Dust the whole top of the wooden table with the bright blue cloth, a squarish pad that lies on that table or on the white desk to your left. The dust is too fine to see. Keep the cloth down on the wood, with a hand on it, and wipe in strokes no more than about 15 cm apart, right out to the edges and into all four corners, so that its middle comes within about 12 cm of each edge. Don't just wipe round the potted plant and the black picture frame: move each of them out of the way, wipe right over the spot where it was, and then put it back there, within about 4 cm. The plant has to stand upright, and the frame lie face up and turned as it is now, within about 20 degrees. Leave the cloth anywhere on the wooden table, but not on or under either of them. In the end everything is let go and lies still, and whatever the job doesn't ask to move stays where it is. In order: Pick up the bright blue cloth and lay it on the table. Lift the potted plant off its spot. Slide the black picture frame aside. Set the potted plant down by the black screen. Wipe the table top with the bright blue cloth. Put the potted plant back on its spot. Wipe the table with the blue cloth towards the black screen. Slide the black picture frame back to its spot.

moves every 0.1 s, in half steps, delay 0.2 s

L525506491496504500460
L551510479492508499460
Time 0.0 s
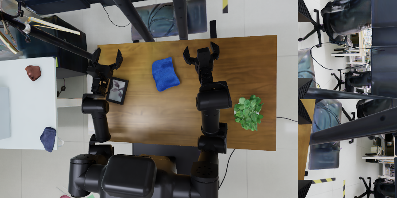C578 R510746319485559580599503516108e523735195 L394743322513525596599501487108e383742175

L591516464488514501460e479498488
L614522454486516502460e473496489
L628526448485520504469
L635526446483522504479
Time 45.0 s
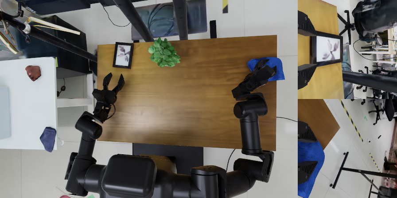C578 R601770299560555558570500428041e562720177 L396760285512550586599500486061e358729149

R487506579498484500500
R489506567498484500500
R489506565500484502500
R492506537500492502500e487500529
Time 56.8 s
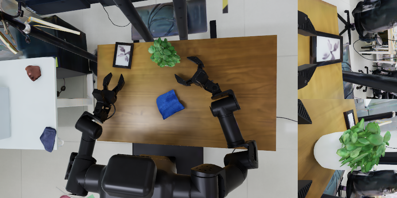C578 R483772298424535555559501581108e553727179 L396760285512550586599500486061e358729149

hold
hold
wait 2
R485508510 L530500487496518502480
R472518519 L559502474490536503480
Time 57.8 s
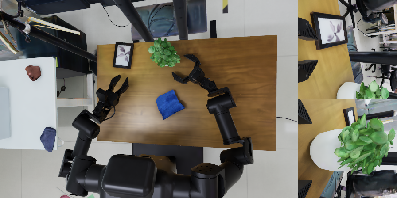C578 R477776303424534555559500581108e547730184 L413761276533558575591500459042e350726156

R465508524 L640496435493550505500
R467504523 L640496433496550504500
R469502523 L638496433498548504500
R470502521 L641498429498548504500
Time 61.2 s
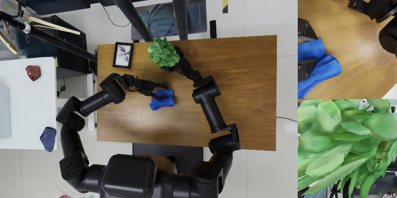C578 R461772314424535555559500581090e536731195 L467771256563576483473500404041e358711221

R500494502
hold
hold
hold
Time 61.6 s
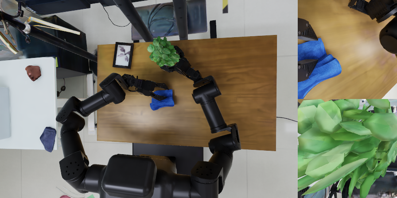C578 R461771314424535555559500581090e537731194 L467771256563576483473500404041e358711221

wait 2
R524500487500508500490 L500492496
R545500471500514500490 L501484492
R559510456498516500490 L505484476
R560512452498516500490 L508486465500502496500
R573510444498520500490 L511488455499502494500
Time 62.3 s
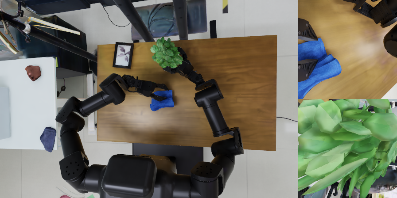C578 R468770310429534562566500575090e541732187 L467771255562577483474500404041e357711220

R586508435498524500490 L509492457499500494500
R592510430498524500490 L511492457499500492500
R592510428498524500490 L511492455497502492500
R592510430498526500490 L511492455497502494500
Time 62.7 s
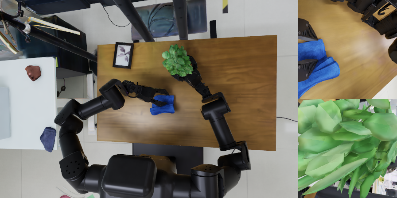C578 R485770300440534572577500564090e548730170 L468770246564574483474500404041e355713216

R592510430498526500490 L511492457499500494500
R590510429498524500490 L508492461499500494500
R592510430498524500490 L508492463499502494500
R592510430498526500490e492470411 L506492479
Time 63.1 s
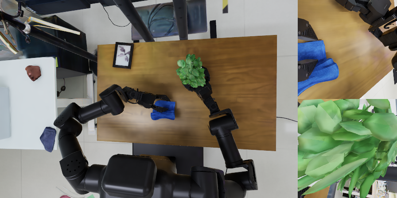C578 R504771288454534582587500548090e552725152 L470770238567572481473500404041e353714213

R594510430498526500490e483470414 L505492490
R594510430498526500490 L504492498
R596508430498528500490 L504492500
R592508430498528500490 L502494500
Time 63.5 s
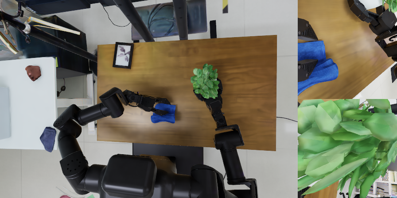C578 R523771275470533589595500532090e550719136 L470770235568571481473500404041e352715211

R592508430498526500490 L502496500
R594508432498526500490
R596508430496526500490
R594508430496526500490
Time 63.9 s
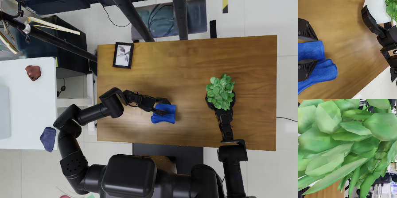C578 R541771263487533594599500513090e546713124 L471769235568571481473500404041e352715211

R594508430498526498490
R590508433498526500490
R583510437498524500490
R572508446498520498490
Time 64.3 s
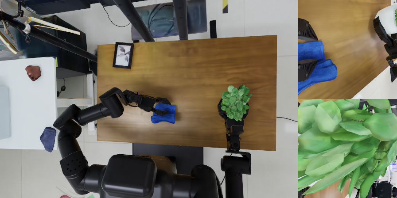C578 R560772250505534594600501495090e542707116 L471769235568571481473500404041e352715211

R568510449498518500490e507476487
R544516465498512500490e519482496
R518526480
R499532490
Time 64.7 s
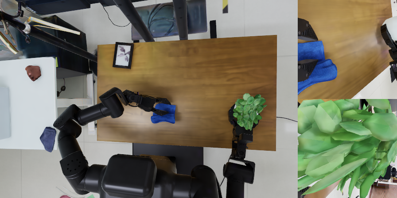C578 R573772241517533593598500482090e540705113 L471769235568571481473500404041e352715211

R498530496
R496518500
R498508498e512498503
R498504498e512494501
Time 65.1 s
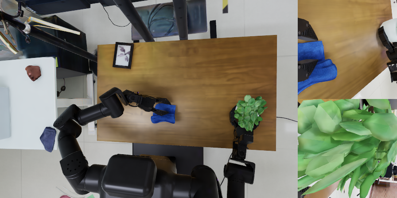C578 R573777241517534592598500482090e542705114 L471769235568571481473500404041e352715211

R496506496
R497508494
R498506496
R498504496
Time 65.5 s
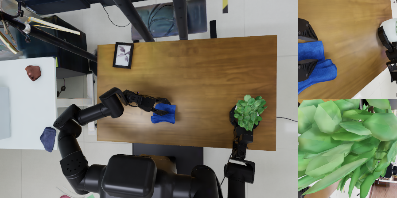C578 R573777241517534593598500482090e543705115 L471769235568571481473500404041e352715211

hold
hold
hold
hold
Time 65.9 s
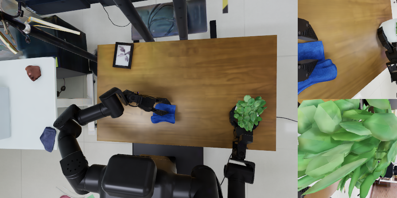C578 R573777240517534592598500482090e543705114 L471769235568571481473500404041e351715211

R500502500 L498494496488486499487
R500504500 L495488491474472497487
R500504502500502500518 L489494489470466497478
R500504502500502500518 L489500491470466495484
R498504500500500500516e516494504 L491512493482480496489
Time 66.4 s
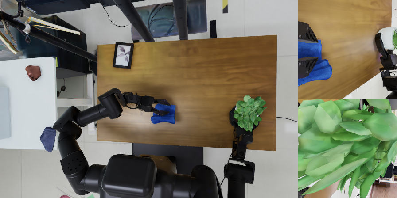C578 R573777240517534592598500482091e543705115 L470767234573566482488487402027e350716208

R500504498500500502509e518492504 L492522499496494500500
R497506475 L496522502
R493506455 L496522498
R489502434 L499516494
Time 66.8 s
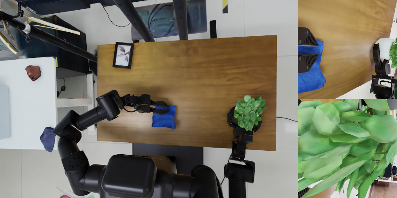C578 R573777240516534593598501482108e543704114 L470769234576563484496480402016e349718203

R486502424 L501508494
R487504416 L499504490502500502512
R487502414e497454473 L498504484506500501512
R487486414e507440475 L498506478506500501522
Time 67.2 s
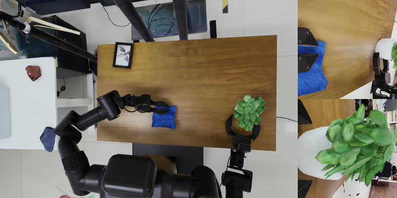C578 R570776226516533593598501482108e540698109 L470770233576564484496481402018e349719202

R485474416 L498506478504500500516
R489472432 L500506478504502500523
R493476451 L500508480504502500517
R499486476e524468499 L500508478504500502524
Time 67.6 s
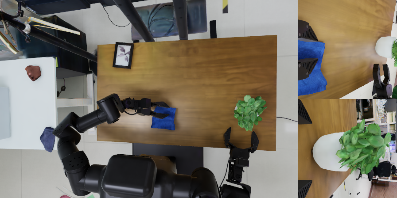C578 R567772211517534593598500482108e539688104 L470770230576564487496485401042e348719200

R501494490e533480508 L500508478504500502517
R496502498 L503508476504500500523
R500504496 L502512478502500500516
R502504498 L505512476502500500523
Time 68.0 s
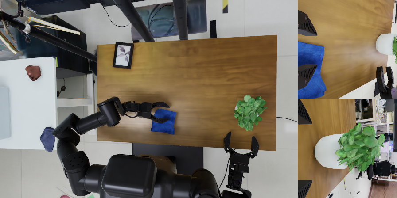C578 R567769208517534593598500482108e541684103 L471771227576565489496489401067e347719199

R502502498 L506512479504500500516
Re519494508 L509512477502500500523
Re521494508 L509514477502500500517
R498504500 L506510485502500500511
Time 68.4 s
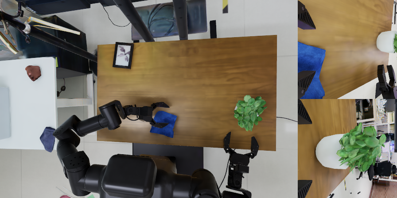C578 R567769208517534593598500481108e542683103 L472773224576565491496491400091e347720197

L503504490
L500502496
L500502496
L500504496
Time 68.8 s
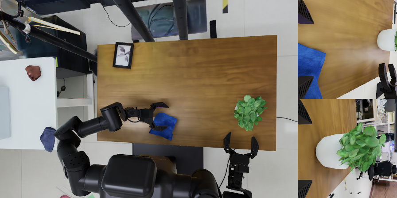C578 R567770208517534592598501482108e544683104 L473774222576565492496492400103e347720196

L500504496
hold
hold
hold
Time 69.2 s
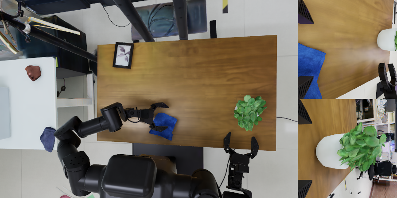C578 R567770208517534592598501482108e544683104 L473774222576565492496492400103e347720196

hold
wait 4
L497482492508508499483
L494464483519516496483
L492466477513520493466
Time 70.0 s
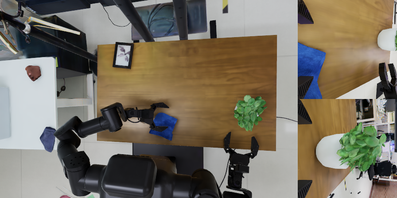C578 R567770208517534592598501482108e544683104 L473773221576565492494494400101e346720196

L491480475503520494474
L490490479500520496463
L490494481500520496474
L492498481500516496464
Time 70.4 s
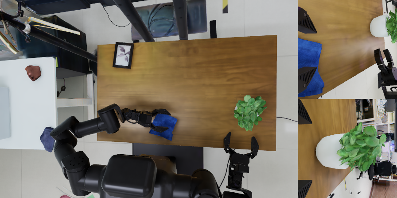C578 R567770208517534592598501482108e544683104 L472768216577562484480500402063e344717197

L490502481498514496475
L493510489498508498484
L496518502500502500494
L498516502
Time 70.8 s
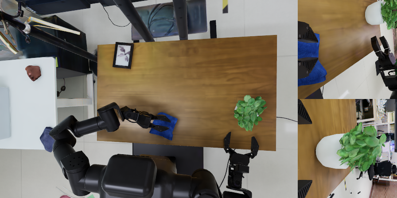C578 R567770208517534592598501482108e544683104 L471768212577560476470500405029e343716197

L498514498
L514510479498508498500
L532504461497516494500
L525502456497520494500
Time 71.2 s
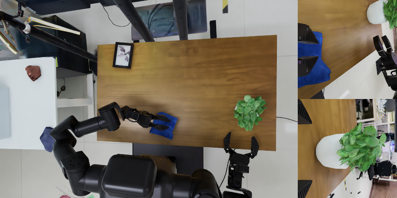C578 R567770208517534592598501482108e544683104 L472770211576559475468501405027e345717197

L508502467498518496500
L468502484498518498500
L432502495498518498500
L405506506500514502500
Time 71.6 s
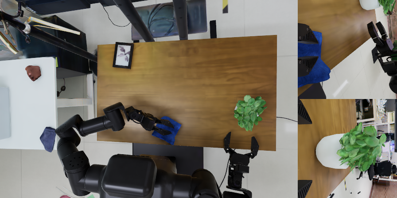C578 R567770208517534592598501482108e544683104 L473770202575555462455500411027e346718198

L399504507502514502500
L395504507502514502500
L393504506500512502500
L393504506500512502500
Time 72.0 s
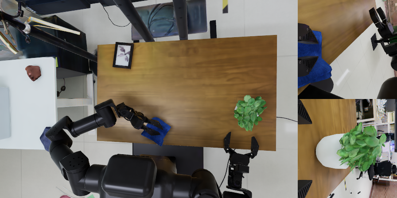C578 R567770208517534592598501482108e544683104 L454770202570555454445500417027e338711195

L393504506502510500500
L393504504502508500500
L389504502500508502500
L391504504500506502500
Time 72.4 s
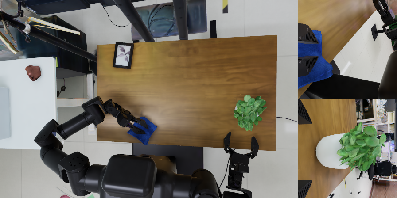C578 R567770208517534592598501482108e544683104 L433770202566555449438501422027e331702191

L393504506500504502500
L391504504
L391504504
L391504504500494502500
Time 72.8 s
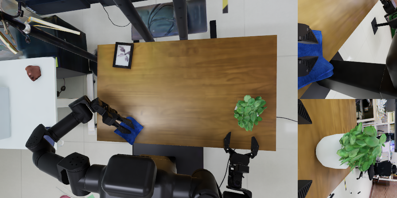C578 R567770208517534592598501482108e544683104 L412770202564555446435501424027e327695187

L391504504500490502500
L401504503500490504500
L415504503502488504500
L429502502502488502500
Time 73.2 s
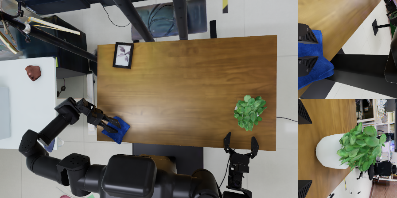C578 R567770208517534592598501482108e544683104 L391770202566555449438500421027e324689184

L433502503500486502500
L462502502500492502500
L482502500
hold
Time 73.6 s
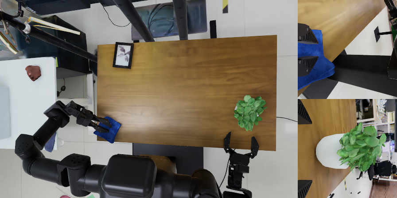C578 R567770208517534592598501482108e544683104 L380770203570556454445500416027e323686182

hold
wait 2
L499500526500488500500
L500502554500478500500
L501504587500470500500
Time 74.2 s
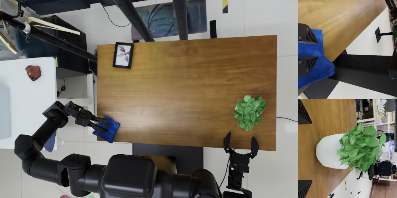C578 R567770208517534592598501482108e544683104 L380770204571555456447500415027e323686182

L503502605502468502500
L499502617504468504500
L499502621503470506500
L501502621503474508500
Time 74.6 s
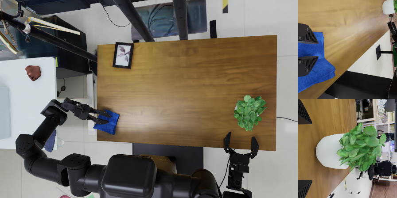C578 R567770208517534592598501482108e544683104 L380771223578556472466500406027e324689184

L501502621503476510500
L501502621504476515500
L499504619504476517500
L499504619504478515500
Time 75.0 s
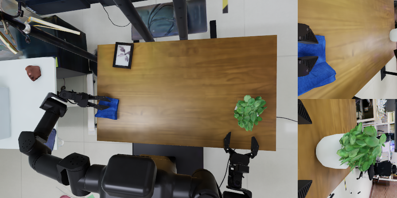C578 R567770208517534592598501482108e544683104 L381771246577562486483499402027e326693188

L501504619503478512500
L498504612501480512500
L497504604501482510500
L514504576502488504500
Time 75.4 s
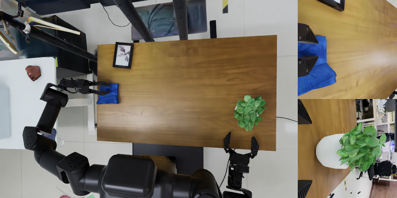C578 R567770208517534592598501482108e544683104 L381771269573569497496500400027e330697195

L529504547500494500500
L565502517498500496500
L593502500499504492500
L610502488499508488500
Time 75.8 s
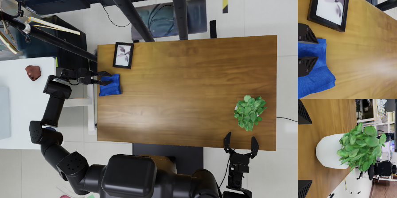C578 R567770208517534592598501482108e544683104 L387771280572569502502500400028e335701201

L610502486499508488500
L584502489499508488500
L561502491499508490500
L527502495499504494500
